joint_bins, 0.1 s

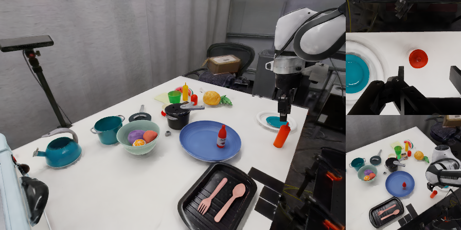R joints 23 -10 -40 -148 -12 127 -7, 354 -112 141, -24 1 -97, -1 100 1, 66. Camera 317 569 496, 56 -63 -53, -76 -65 -2

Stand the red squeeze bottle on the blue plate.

128 136 127 124 134 139 123 191
